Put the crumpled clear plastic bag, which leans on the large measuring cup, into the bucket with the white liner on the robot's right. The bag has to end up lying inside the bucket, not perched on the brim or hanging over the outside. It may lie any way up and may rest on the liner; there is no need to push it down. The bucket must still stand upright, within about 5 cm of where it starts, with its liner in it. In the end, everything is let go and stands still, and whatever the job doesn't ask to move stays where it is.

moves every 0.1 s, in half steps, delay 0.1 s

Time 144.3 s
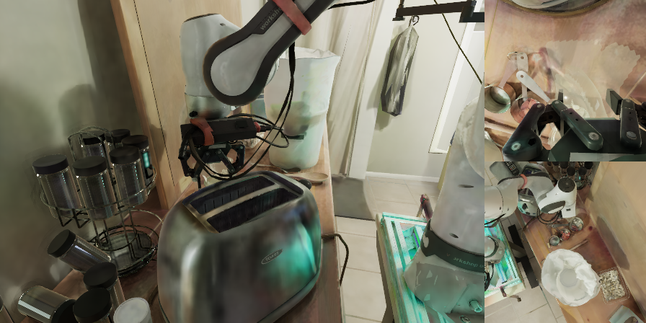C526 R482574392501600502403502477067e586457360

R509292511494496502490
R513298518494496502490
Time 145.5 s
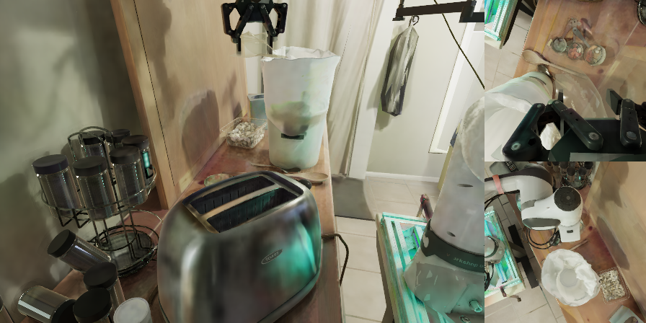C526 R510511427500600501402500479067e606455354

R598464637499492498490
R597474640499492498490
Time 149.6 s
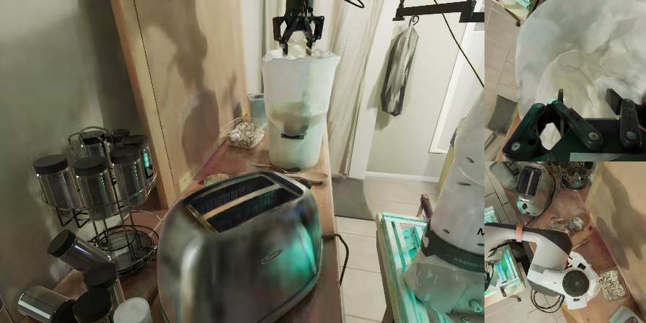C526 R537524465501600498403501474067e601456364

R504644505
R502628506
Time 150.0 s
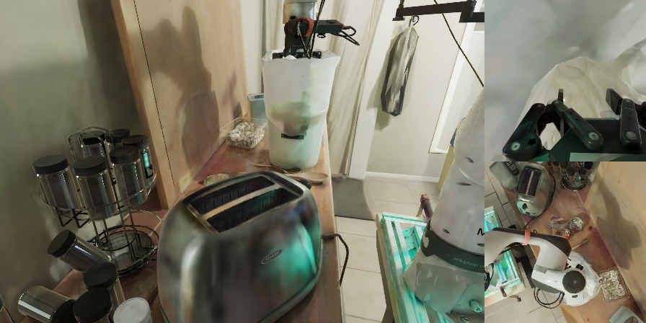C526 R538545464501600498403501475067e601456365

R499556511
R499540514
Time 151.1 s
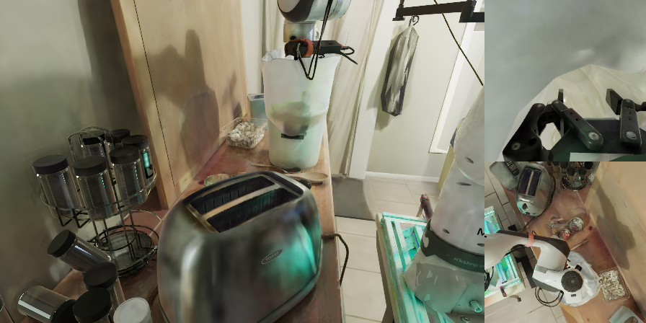C526 R538553465501600499403500475067e600456366

R495502504
hold
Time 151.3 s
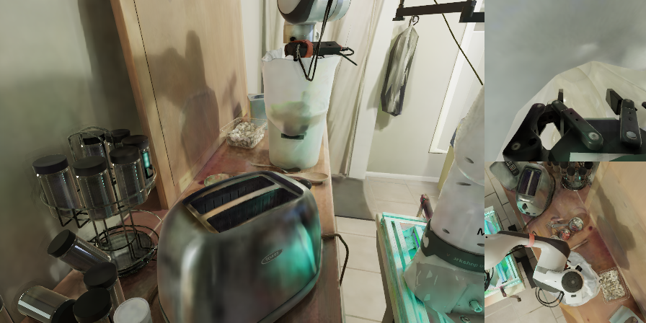C526 R538553465501600500403500475067e599456366

hold
hold
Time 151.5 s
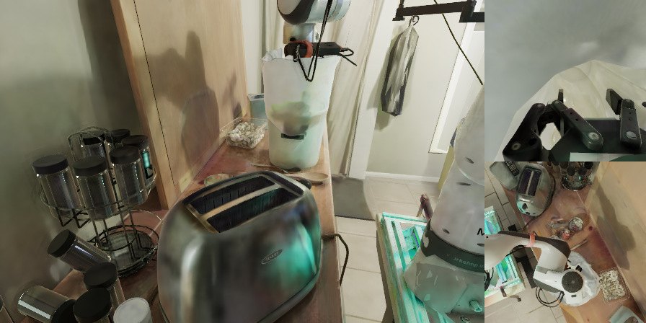C526 R538554465501600500403500475067e599456366

hold
hold
hold
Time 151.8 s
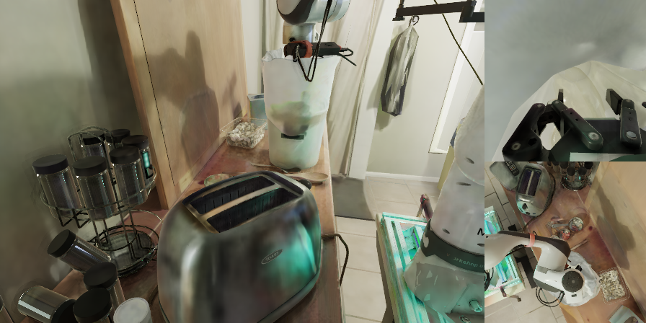C526 R537554465500600500403500475067e599456366

hold
hold
R501498502500500500521
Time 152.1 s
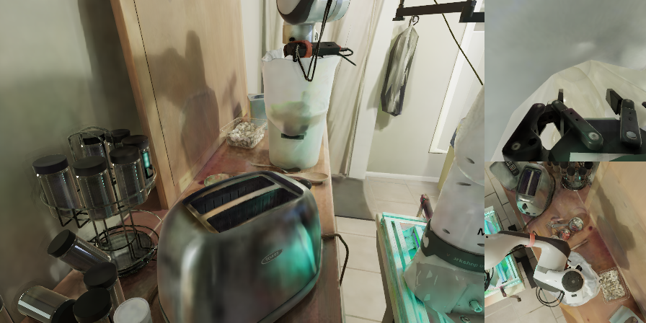C526 R537553465500600500403500475067e599456366

R502498499500500500521
R502500499500500500521
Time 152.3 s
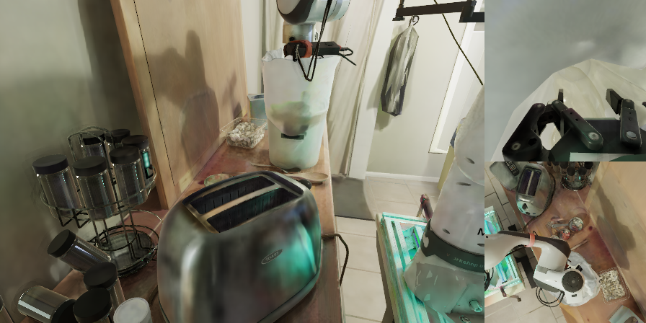C526 R537553466500600500403500475074e599456366

R502500499500500500513
hold
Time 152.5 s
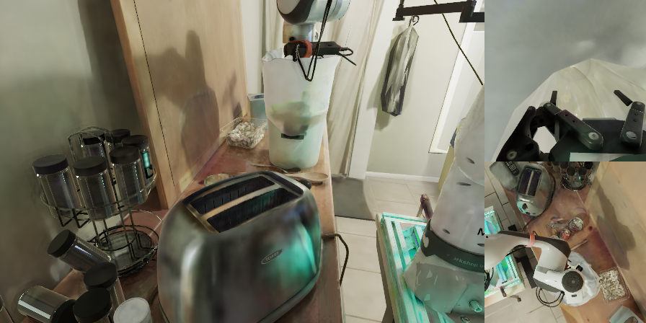C526 R537553466500600500403500475087e599456366

hold
hold
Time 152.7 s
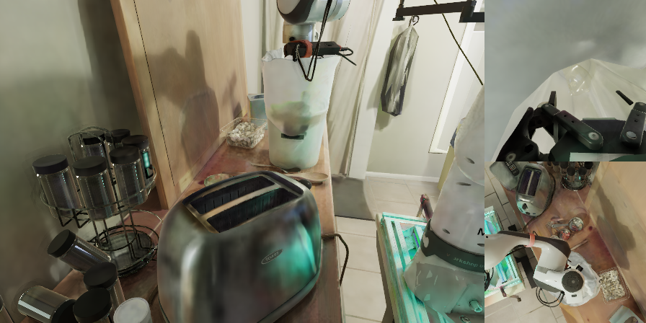C526 R537553466500600500403500475087e599456366

hold
hold
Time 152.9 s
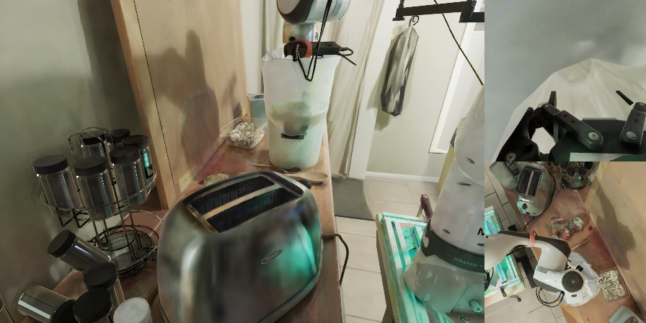C526 R537553466500600500403500475087e599456366

hold
hold
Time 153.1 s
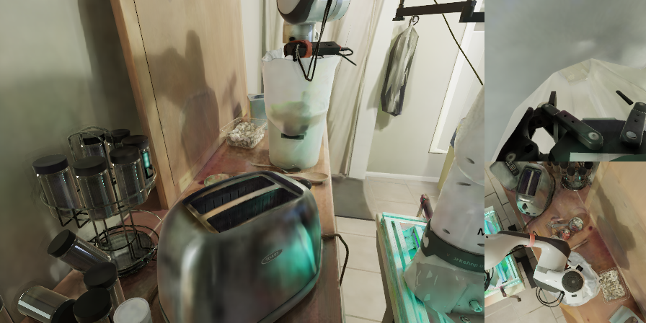C526 R537553466500600500403500475087e599456366

hold
R502474499
R502448499
R502408499
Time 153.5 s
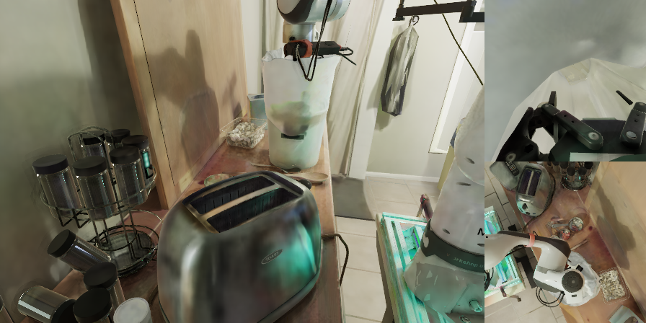C526 R537552466500600500403500475087e600456366

R502376496
R502356496
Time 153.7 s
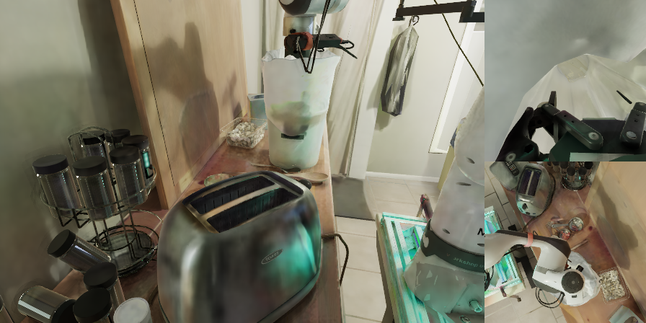C526 R537544466499600500403500475087e601456365

R502350496
R503352497
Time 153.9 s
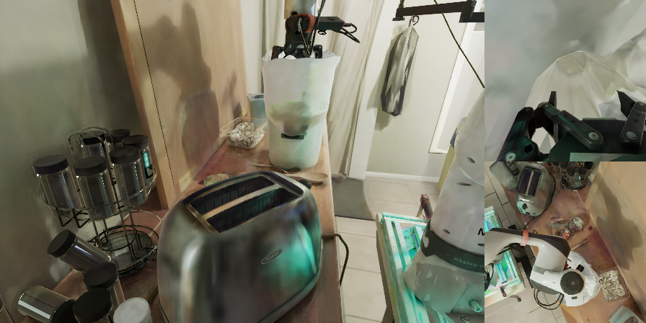C526 R537533466499600500403499475087e602456363

R502356499
R500376500
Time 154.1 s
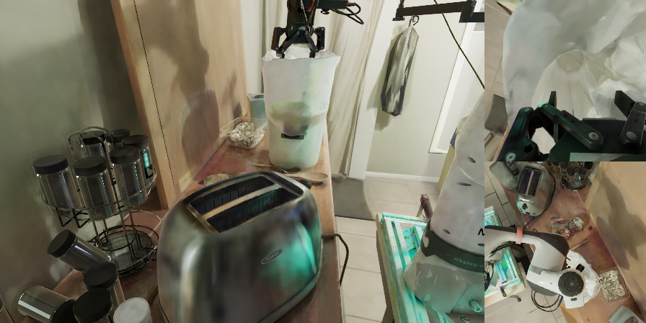C526 R538521465498600501403499475087e603456363

R497394503
R495424504
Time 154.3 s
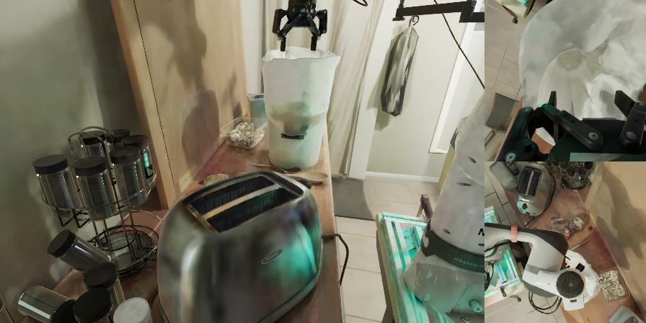C526 R538512465498600501403498475087e603456363

R494446505
R494474508
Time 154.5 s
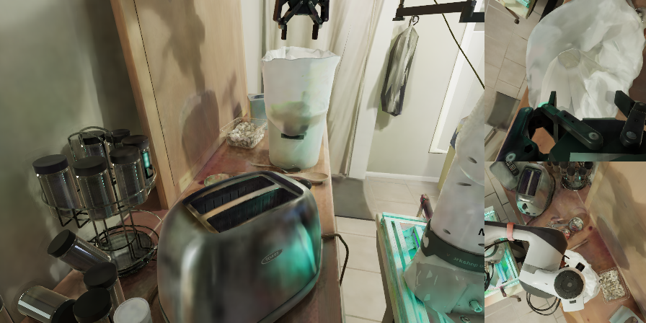C526 R538507464498600501403498475087e603456363

R494490508
R492500506
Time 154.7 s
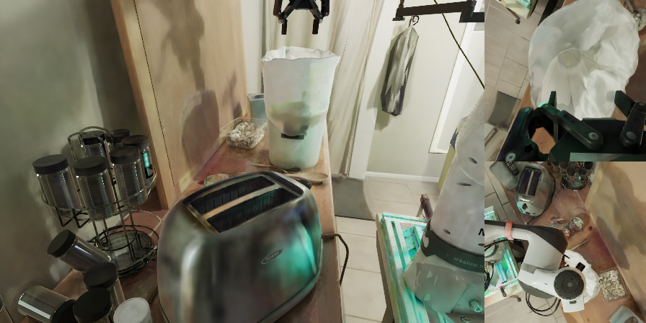C526 R538505465498600501403499475087e602456363

R494502505
R495500504
